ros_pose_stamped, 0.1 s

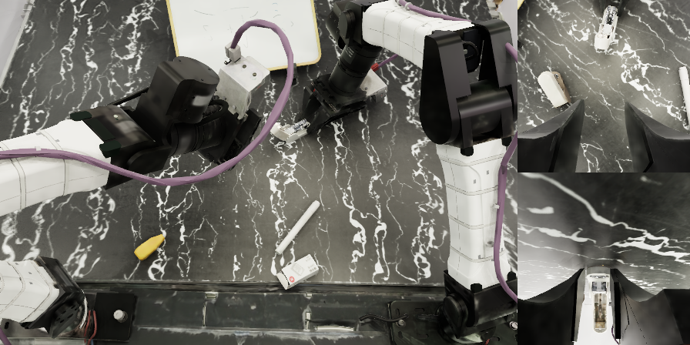R 380 -92 12, -16 25 -95, -84 -54 0, 26. L 263 44 133, 57 -56 -60, -71 -71 -2, 42. Camera -108 7 707, 47 0 -88, 2 -100 1
right_pose: {position: {x: 0.3800, y: -0.0921, z: 0.0120}, orientation: {x: -0.866, y: 0.477, z: 0.132, w: 0.073}}
right_gripper: {position: 0.0262}
left_pose: {position: {x: 0.2632, y: 0.0445, z: 0.1332}, orientation: {x: 0.826, y: -0.346, z: 0.414, w: 0.163}}
left_gripper: {position: 0.0416}

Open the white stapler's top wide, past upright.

right_pose: {position: {x: 0.3786, y: -0.0894, z: 0.0132}, orientation: {x: -0.874, y: 0.466, z: 0.118, w: 0.066}}
right_gripper: {position: 0.0499}
left_pose: {position: {x: 0.2632, y: 0.0444, z: 0.1333}, orientation: {x: 0.826, y: -0.346, z: 0.414, w: 0.163}}
left_gripper: {position: 0.0425}
